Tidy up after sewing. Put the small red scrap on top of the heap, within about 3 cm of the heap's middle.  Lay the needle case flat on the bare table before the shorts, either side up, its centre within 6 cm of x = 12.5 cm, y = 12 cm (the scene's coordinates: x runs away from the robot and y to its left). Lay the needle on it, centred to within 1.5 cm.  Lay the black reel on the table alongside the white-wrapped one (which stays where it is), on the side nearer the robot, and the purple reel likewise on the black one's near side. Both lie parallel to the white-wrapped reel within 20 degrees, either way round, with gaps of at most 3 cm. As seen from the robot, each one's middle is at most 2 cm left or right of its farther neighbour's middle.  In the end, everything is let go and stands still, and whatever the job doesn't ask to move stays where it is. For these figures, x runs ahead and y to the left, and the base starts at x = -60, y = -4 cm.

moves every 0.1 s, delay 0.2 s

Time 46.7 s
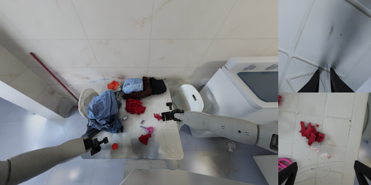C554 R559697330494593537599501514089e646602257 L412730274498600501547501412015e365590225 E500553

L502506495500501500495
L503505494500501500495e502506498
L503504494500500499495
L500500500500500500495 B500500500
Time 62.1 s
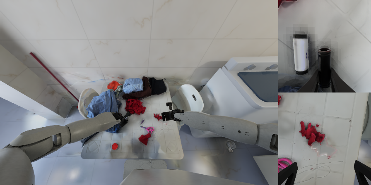C554 R559697330494593537599501514089e646602257 L463730326517598514565500424019e392611258 E500553

L500502498499501500513
hold
hold
hold
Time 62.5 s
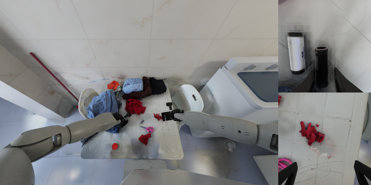C554 R559697330494593537599501514089e646602257 L463731325517598513564499423031e392611258 E500553

hold
L498497500
L497494500
L496491501
L496489501
L494489501
L494489501
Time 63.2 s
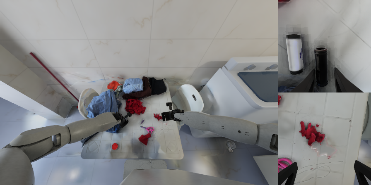C554 R559697330494593537599501514089e646602257 L464729325517598512563498422031e391610258 E500553

L499483501
L504476502
L518478506501497500513
L529484508501495500513
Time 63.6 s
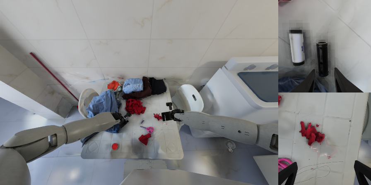C554 R559697330494593537599501514089e646602257 L464724324517598511563498422031e390609258 E500553

L532491504500495500508
L540496497499497499500
L541498496499497499500e519510512
L539498500499496499500e520508515
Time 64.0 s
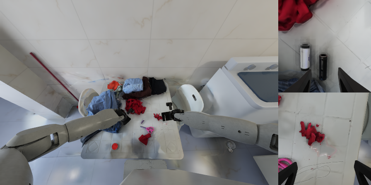C554 R559697330494593537599501514089e646602257 L473718328515598515569500427043e393611260 E500553

L539494505500496499500
L540491511501495499500
L538493507501495500500
L539498499499496500500e524506516
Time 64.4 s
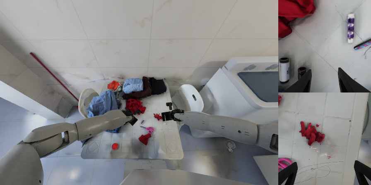C554 R559697330494593537599501514089e646602257 L488716330514598516573500432043e401615264 E500553

L539501496498496499500e523502519
L534497503500496499500
L523490515503497499500
L515500509e511495515
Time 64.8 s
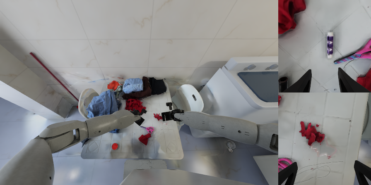C554 R559697330494593537599501514089e646602257 L501717327513598514577499436043e409618269 E500553

L510510502500498500500e511495514
L506512503
L508506508
L508504502
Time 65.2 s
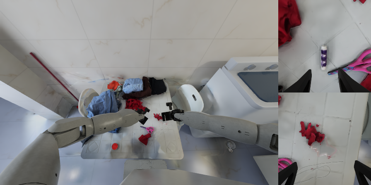C554 R559697330494593537599501514089e646602257 L505719329512598515578500438043e414618272 E500553

L505504501
L501506501e502497505
L499508501e502497504
L500507500
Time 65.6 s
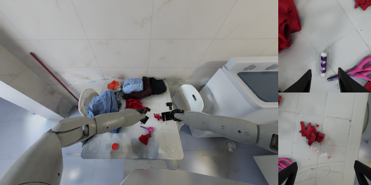C554 R559697330494593537599501514089e646602257 L507721330513598516579500438043e416619273 E500553

L502505504
L502503503
L501501502
hold
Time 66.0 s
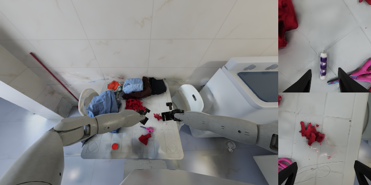C554 R559697330494593537599501514089e646602257 L507724330512598515579500438043e417618274 E500553

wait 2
L497504497500502500500
L494509494500504500500
L495513496500503500500
L498513499
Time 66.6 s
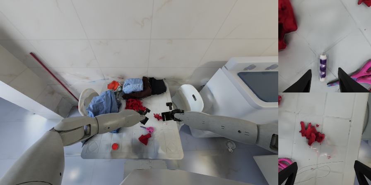C554 R559697330494593537599501514089e646602257 L507725329514598515577499436043e417619274 E500553

L499511502
L503509500e506509494
L503507498e505509493
L500509494
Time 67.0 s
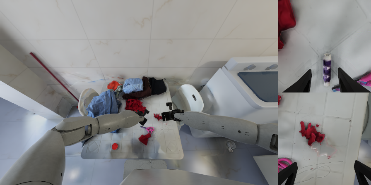C554 R559697330494593537599501514089e646602257 L506729330514598516576500435043e418619274 E500553

L497508494
L497505498
L499503499
L500502499
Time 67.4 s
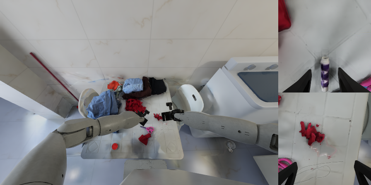C554 R559697330494593537599501514089e646602257 L506731330514598516577499436043e419621272 E500553

L500501498500501500460
L500501498500500500460
L500500499500500500471
L500500499500500500489
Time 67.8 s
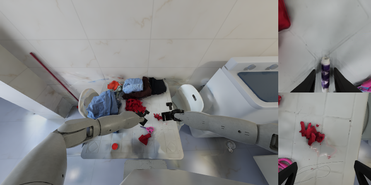C554 R559697330494593537599501514089e646602257 L506732330514598516576499435012e419621272 E500553

L500500499500500500489
L499500499500500500489
L499496500
L500492500
L500482500
L498475500
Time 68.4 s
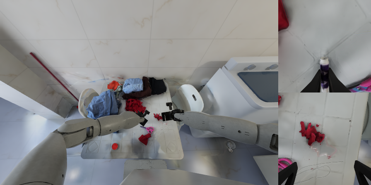C554 R559697330494593537599501514089e646602257 L507731329515598516576499435012e418621272 E500553

L483475498500501501490
L470478497500503501490
L466486496500503501490
L461495495500503502490
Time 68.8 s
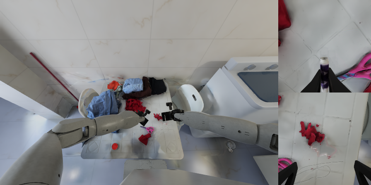C554 R559697330494593537599501514089e646602257 L505722326516598515574498433012e413618271 E500553

L462498491500504501490
L462499488500504500490
L459498491500504501490e471489482
L457498493500504501490e472489480
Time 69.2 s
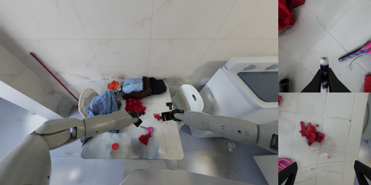C554 R559697330494593537599501514089e646602257 L492721322516598513570498429012e402612268 E500553

L458499490500503501490
L473501489
L477501492500502501490
L480501495500503500490
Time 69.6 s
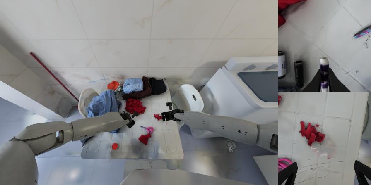C554 R559697330494593537599501514089e646602257 L476721319515598513568499426012e393608263 E500553

L482499496e488497487
L480499498500502500490e489499485
L481502495
L486505490
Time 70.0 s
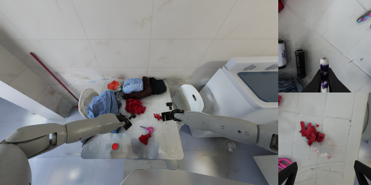C554 R559697330494593537599501514089e646602257 L472720320518597514565499424012e389606260 E500553

L492506494
L497506498
L498506500
L496508499
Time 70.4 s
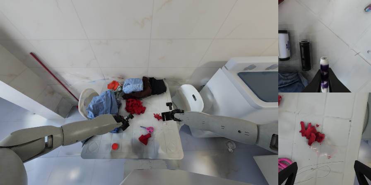C554 R559697330494593537599501514089e646602257 L468722317517598513564499423012e387606257 E500553

L498508498e502507494
L500506498e502508494
L501504496
L500502496
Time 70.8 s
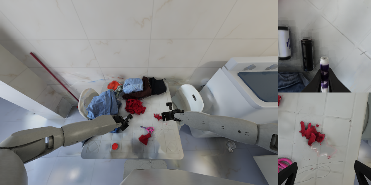C554 R559697330494593537599501514089e646602257 L467724318517598513565499424012e387607256 E500553

hold
hold
hold
L502505502500501501490
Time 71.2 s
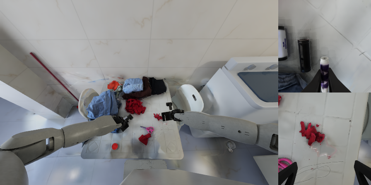C554 R559697330494593537599501514089e646602257 L467725317517598513564499424012e388609256 E500553

L504510502
L505513502
L504512500
L501509500
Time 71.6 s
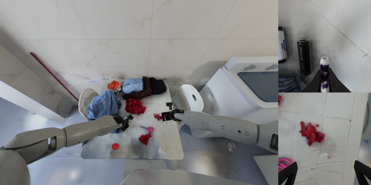C554 R559697330494593537599501514089e646602257 L468728317516598512564499423012e389610256 E500553

L500508498
L501505499
L501504499
L501502499e501504495
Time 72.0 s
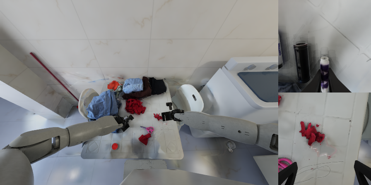C554 R559697330494593537599501514089e646602257 L467731318515598512564499423012e391611257 E500553

Le500504494
L500502497500500499514
L499501498500501500512
L499500500500500500510
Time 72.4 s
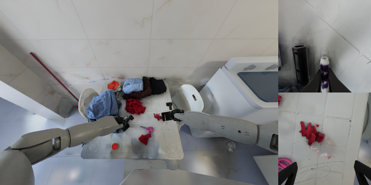C554 R559697330494593537599501514089e646602257 L468731317517598513563499423012e392612256 E500553

hold
hold
hold
L498497500
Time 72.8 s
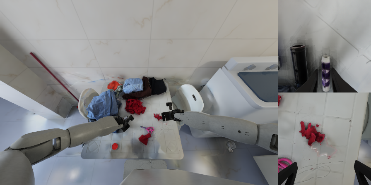C554 R559697330494593537599501514089e646602257 L468731317517598513563499422022e391612256 E500553

L497494500
L497491500
L497490500
L498480501
L500471502
L498459501501500500540
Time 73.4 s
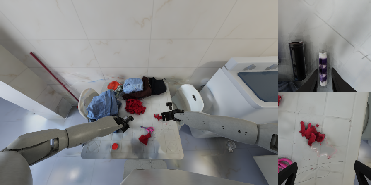C554 R559697330494593537599501514089e646602257 L468728316517598511563498422022e389610255 E500553

L494453499501500500540
L483449491502500498540
L474448486503500497536
L465449481503499498524
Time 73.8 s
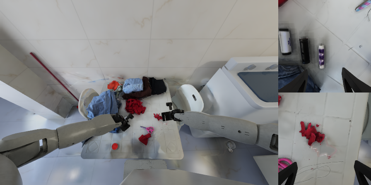C554 R559697330494593537599501514089e646602257 L468711314519597512562498422066e381603251 E500553

L463449479503499497511
L464447479504499497500e463450464
L466444478504500496500e466448462
L466443480504500496500e469447459
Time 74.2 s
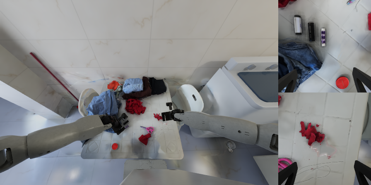C554 R559697330494593537599501514089e646602257 L457694307522596516563498422089e369589241 E500553

L465445478504500497500e472447455
L470456482504499498500e479456461
L476464486503499498500e485465468
L486480493
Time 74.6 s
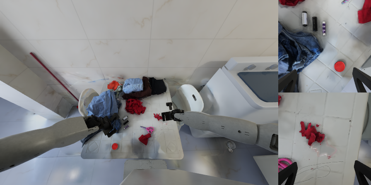C554 R559697330494593537599501514089e646602257 L447677300526595519563498422089e360575230 E500553

L494493499
L503499501
L503499501
L502499500
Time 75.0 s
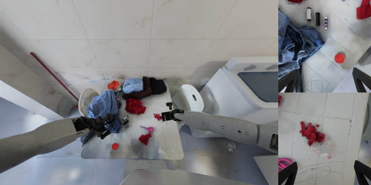C554 R559697330494593537599501514089e646602257 L443672298527594520564499423089e357568223 E500553

hold
hold
hold
hold
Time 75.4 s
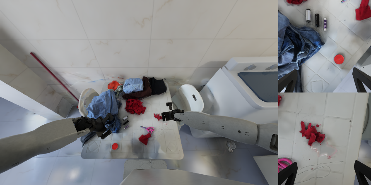C554 R559697330494593537599501514089e646602257 L443672298527594520563498423089e357568224 E500553

hold
hold
hold
hold
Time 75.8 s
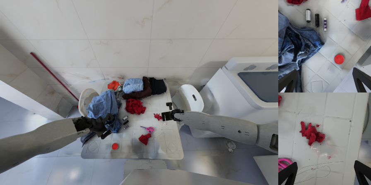C554 R559697330494593537599501514089e646602257 L443672298527594520563499423089e357568224 E500553

hold
hold
hold
hold
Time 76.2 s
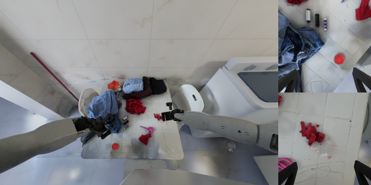C554 R559697330494593537599501514089e646602257 L443672298527594520563499423089e357568224 E500553

hold
hold
hold
hold
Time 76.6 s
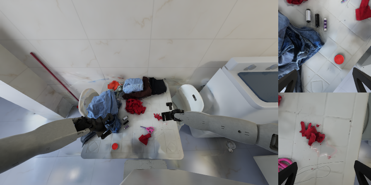C554 R559697330494593537599501514089e646602257 L443672298527594520563499423089e357568224 E500553

done
